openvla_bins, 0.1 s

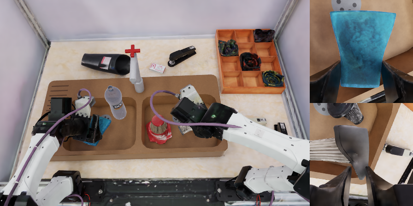R 167 69 868, 10 -15 98, 85 -51 -16, 24. L -236 118 954, 37 1 93, 92 16 -37, 61. Camera 964, -5 -49 -87

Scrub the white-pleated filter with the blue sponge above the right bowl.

125 125 124 123 123 120 0 138 129 124 128 138 123 57
